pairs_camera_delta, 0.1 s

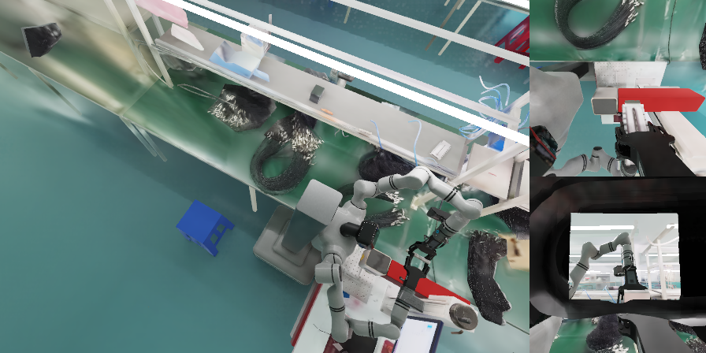R 694 375 1106, 50 -83 26, 87 46 -20, 60. L 707 364 1135, -26 75 61, 87 45 -19, 60. Camera 1696, 0 -40 -92

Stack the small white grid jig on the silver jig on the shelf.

R: grip=+6 | L: rotation rx=-0.1 ry=+0.0 rz=-0.1 grip=-41
